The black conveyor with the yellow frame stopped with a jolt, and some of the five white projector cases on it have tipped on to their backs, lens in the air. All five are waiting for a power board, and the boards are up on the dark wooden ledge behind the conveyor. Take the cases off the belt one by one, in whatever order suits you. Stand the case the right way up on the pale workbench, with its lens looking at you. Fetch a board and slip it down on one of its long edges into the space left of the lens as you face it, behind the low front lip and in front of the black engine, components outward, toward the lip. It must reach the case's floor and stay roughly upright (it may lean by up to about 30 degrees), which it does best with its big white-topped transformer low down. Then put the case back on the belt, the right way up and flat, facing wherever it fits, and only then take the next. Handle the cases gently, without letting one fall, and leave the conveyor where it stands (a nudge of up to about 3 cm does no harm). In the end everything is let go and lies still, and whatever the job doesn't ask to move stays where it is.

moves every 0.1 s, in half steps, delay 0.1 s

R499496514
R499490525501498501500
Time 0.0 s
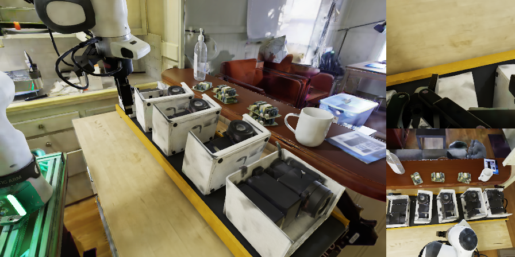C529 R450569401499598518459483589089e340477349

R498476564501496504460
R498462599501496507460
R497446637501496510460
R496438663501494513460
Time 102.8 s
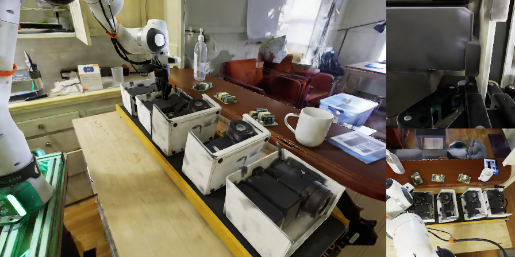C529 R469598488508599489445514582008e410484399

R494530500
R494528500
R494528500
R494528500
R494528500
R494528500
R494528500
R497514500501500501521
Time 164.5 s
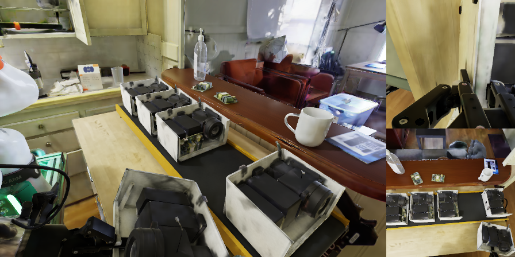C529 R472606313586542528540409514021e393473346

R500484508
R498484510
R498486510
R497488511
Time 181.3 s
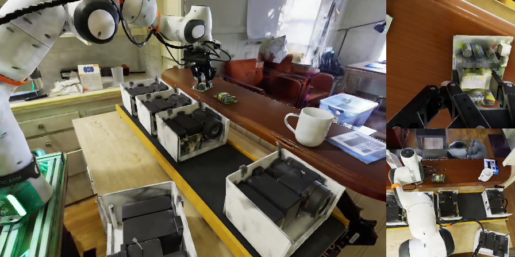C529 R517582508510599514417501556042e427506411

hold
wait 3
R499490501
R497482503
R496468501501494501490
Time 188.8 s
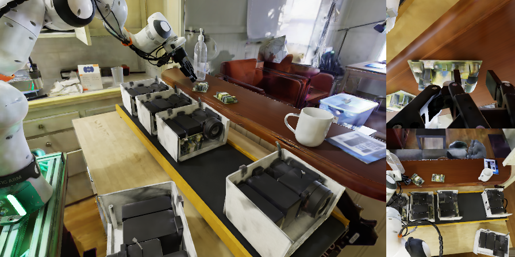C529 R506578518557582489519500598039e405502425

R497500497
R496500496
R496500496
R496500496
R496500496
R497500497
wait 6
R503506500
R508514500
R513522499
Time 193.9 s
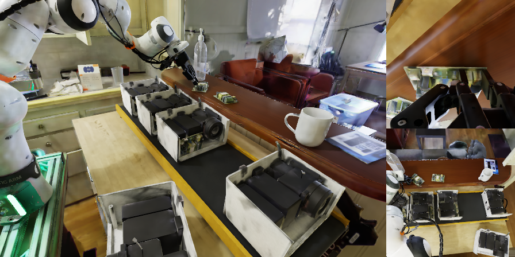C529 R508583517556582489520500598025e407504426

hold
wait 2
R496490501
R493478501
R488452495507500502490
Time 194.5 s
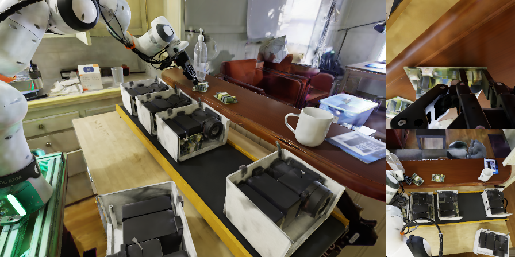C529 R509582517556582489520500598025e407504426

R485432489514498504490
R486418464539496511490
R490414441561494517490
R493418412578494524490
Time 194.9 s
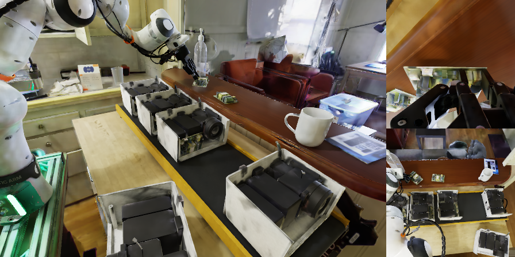C529 R509574519555584498519490598025e406500422

R487422390585492528490
R474428378585494528490
R461436385578496527490
R454454404556498517490
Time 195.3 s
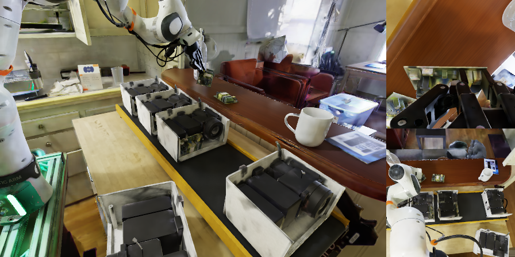C529 R514562509541584536521453585025e408485403

R454464410547502514490
R457476426535504509490
R465478419535506512490
R474480421529506509490
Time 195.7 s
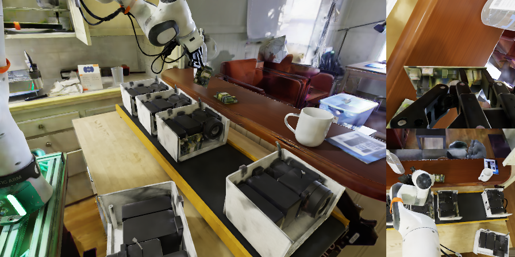C529 R511556500532574558527434570025e405478391

R476476395533512513490
R474474373539516519490
R464478347541520528490
R458480328539522532490
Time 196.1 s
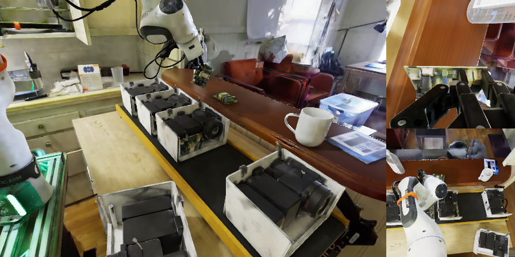C529 R510552489529563572536423552025e400474384

R449488315534526534490
R441496306528530537490
R434506298523534541490
R427512294523536544490
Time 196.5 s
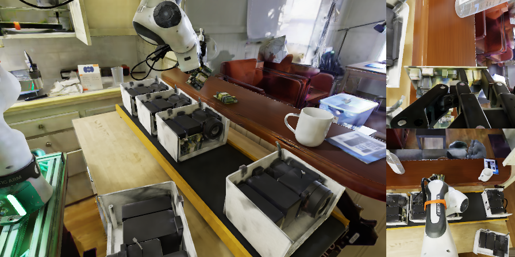C529 R508548467528552581554422532025e390470376

R424516294522538548490
R423518295524538551490
R420518298526538552490
R420520300524538554490
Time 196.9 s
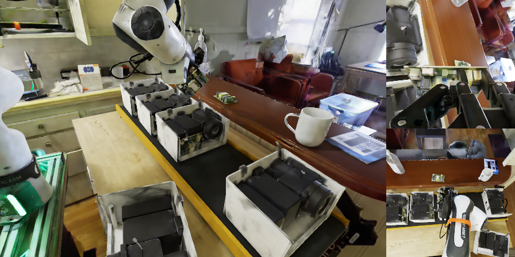C529 R503548439531547583571431512025e377468369

R420524303524536554490
R418524307525534555490
R419524312525534555490
R420526316527532557490
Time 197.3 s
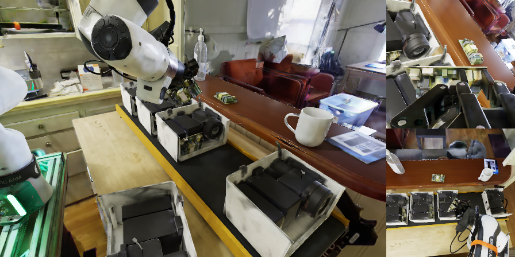C529 R497549411534542584585448491025e368468365

R421528323524534556490
R422532330523534555490
R423536340518536553490
R423538349516538550490
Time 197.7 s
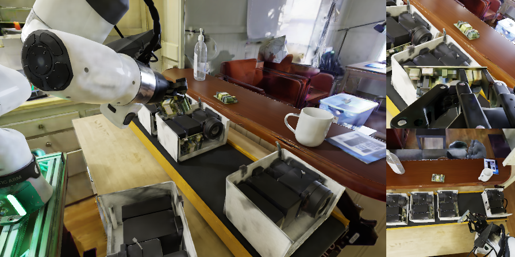C529 R491550383539539583591469472025e364468363

R421542359512542549490
R421544364510546544490
R417546372506550540490
R417550378505554536490
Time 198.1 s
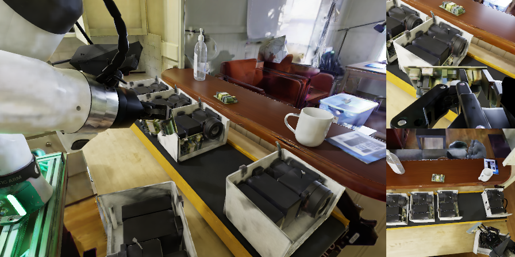C529 R484554359548543577587487453025e361469363

R417556384501558531490
R417560389499562525490
R415562394499566520490
R416564398501568516490
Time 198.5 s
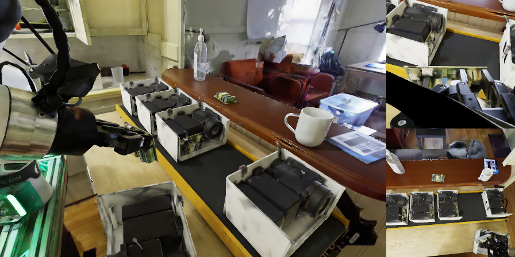C529 R477559339562548562573495432025e354470366

R416562401505570509490
R417560402507570502490
R429568421511560498490
R439576439512550495490
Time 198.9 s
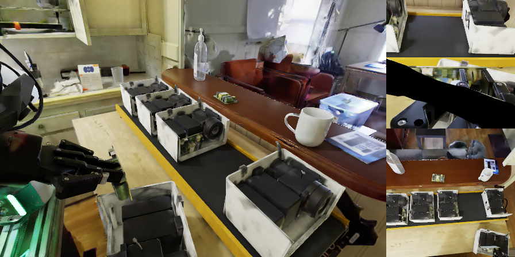C529 R468566321577550539547495412025e348472371

R455578471509532498490
R468580491507520502490
R478564506505510506490
R484550512507506507490
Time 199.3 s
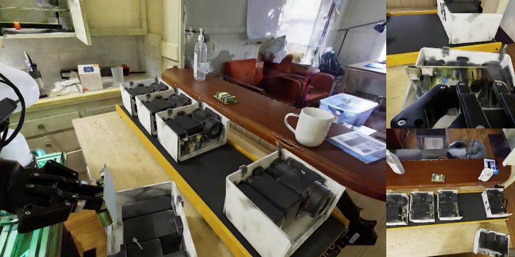C529 R463573313585546527533495406025e347472370

R488538514507504507490
R487530512505506506490
R488528511505506506490
R488526511505506506490e497500500
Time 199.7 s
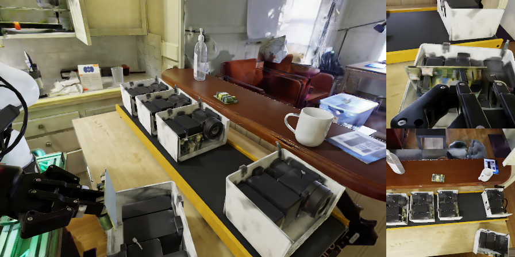C529 R463575314584546527533495406025e348472369

R488524514505504506490
R491518511504502504490
R493510507
R497502503
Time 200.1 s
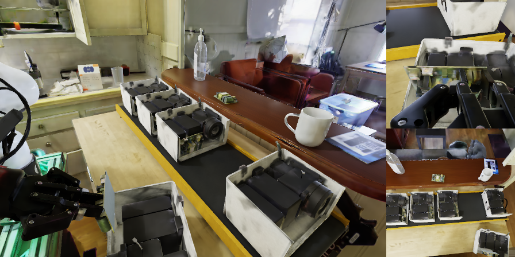C529 R461578315584548526532497405025e348472369

hold
R500496500
R501496499
R501496499
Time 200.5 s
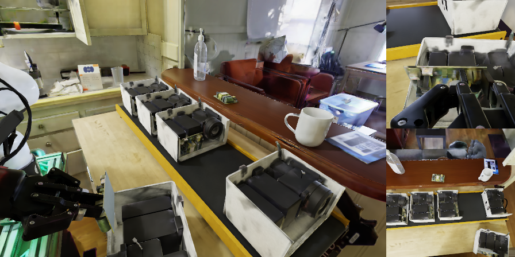C529 R461579315584548526531498405025e348472369

R500496500
R500496500
R500496500
R500496500
R500496500
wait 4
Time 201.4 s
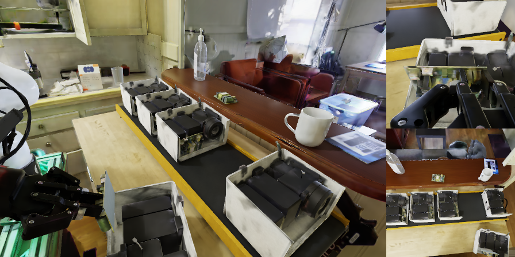C529 R461578315584548526531498405025e348472369

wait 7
R500512497
R502524496500500500490
R502540496
R503554494
R506566495
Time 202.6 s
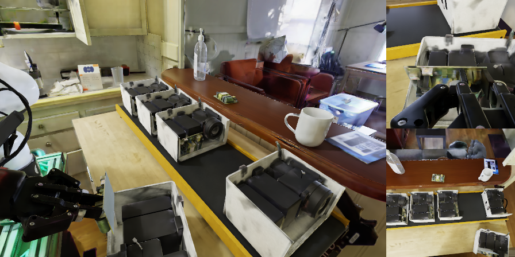C529 R461580315584548526531499405025e350471368

R510572496
R517576498
R521578497
R524578494
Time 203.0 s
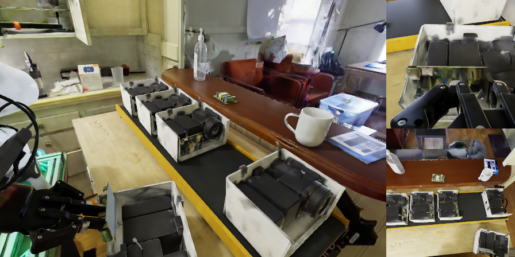C529 R461588316584548526530499405025e356470363

R525578491
R521574487
R516572485
R512564484
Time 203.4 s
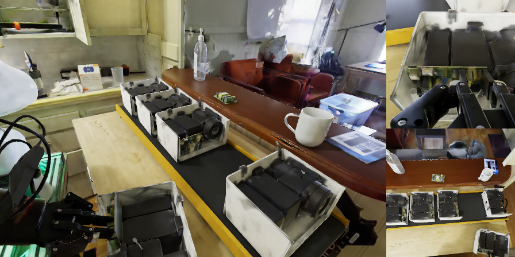C529 R463598317584548527531500405025e370468356

R511558485
R509548483
R508538485494500497490
R507528483494502497490
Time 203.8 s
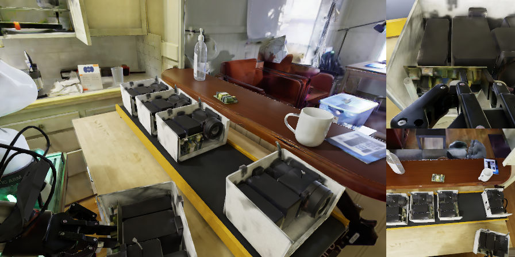C529 R463604317583548528531501405025e380469351

R505520485494502497490
R505514485494502497490
R506508486493502495490
R508506488493502495490
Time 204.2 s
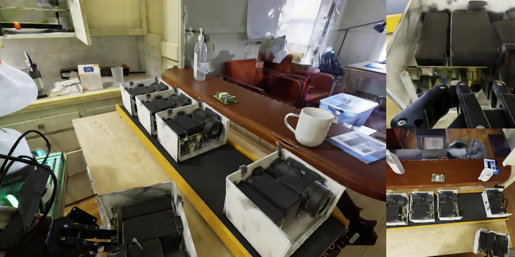C529 R463607317583548528531501405025e384470350

R508506488493500495490
R506506489494500497490
R505508490
R505508493
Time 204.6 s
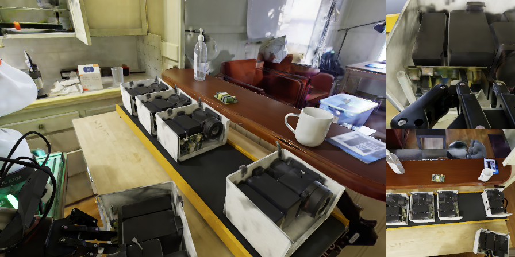C529 R463607316584547527531499405025e385470349

R503506497
hold
hold
hold
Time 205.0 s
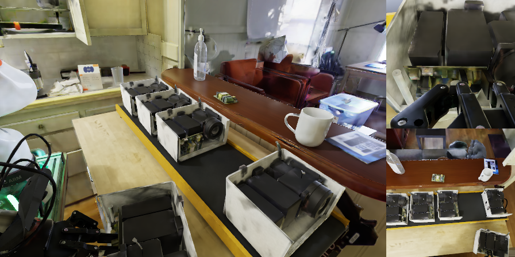C529 R464608315584547526531498405025e387471348

hold
R500502500500500500514
R500502500500500500507
R500502500500500500507
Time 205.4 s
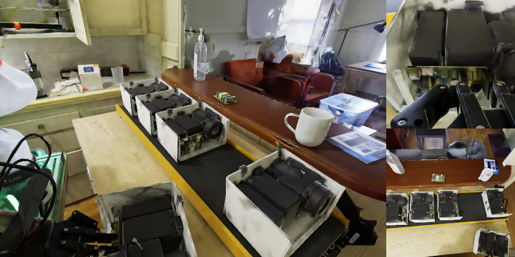C529 R464608315584547526531498405028e387471348

hold
hold
R499496501
R499496501
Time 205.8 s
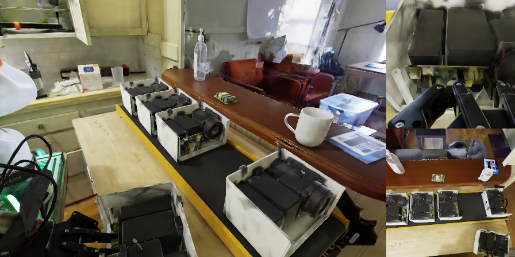C529 R464608315584548526531498405031e387471348

R499496501
R499496501
R499496501
R492486500
R483478496
R471458491499498501500
R460438488497496503500
R471424489487486512500
R488414489476476519500
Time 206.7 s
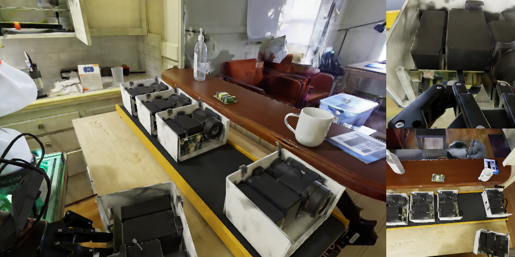C529 R461605314582549528534497406031e382470350

R520412498465458526500
R544414501456446532500
R567424499449438533500
R581436497446434535500
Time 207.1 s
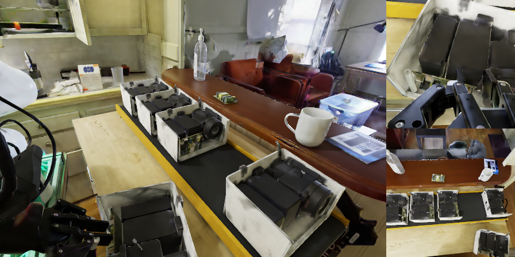C529 R464594314568563537555489417031e370468357

R594450499443430535500
R603460498441428537500
R612468496443424535500
R616472495446420538500
